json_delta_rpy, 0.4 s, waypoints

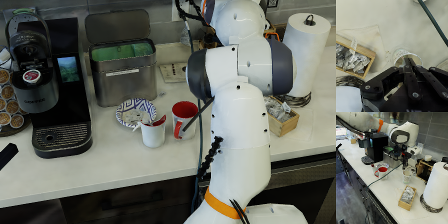R 690 -174 188, 4 10 -99, 59 80 10, 5. Camera -376 210 974, 74 -11 -66, -15 -99 0

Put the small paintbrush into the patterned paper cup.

{"arm": {"position": {"x": 10.5, "y": -3.8, "z": -17.4}, "rotation": {"roll": 0.5, "pitch": 0.3, "yaw": 0.1}, "grip": 0.00}}
